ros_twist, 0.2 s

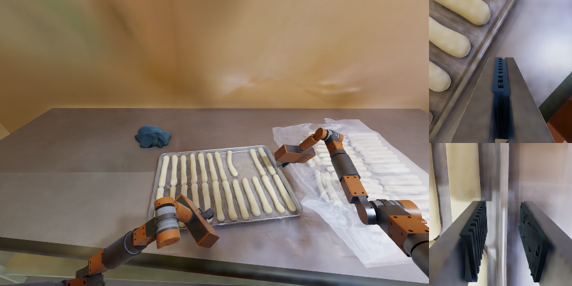R 713 -350 56, 30 24 -92, 11 -97 -21, 23. L 362 27 96, 26 -33 -91, -79 -61 0, 0. Base. Camera 57 0 730, 78 1 -63, 0 -100 0

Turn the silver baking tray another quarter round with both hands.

right_twist: {linear: {x: 0.002, y: -0.001, z: 0.002}, angular: {x: 0.00, y: 0.00, z: 0.00}}
right_gripper: {position: 0.022}
left_twist: {linear: {x: 0.006, y: -0.005, z: -0.011}, angular: {x: -0.03, y: -0.01, z: 0.01}}
left_gripper: {position: 0.000}
cmd_vel: {linear: {x: 0.000, y: 0.000}, angular: {z: 0.00}}
